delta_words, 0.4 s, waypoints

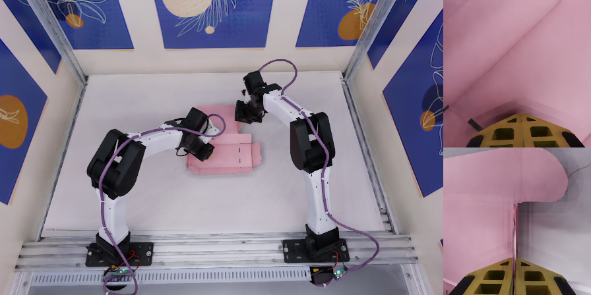R 65 906 662, -36 90 25, 93 37 -1, 1. L -58 938 531, 37 91 20, 73 -15 -67, 0. Camera 955, 0 86 51, 100 0 0

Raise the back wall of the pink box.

R left 3 up 7 near 14 tipnear 3 cw 1 tipright 13 close 1 L left 7 down 10 near 9 tipnear 2 tipleft 2
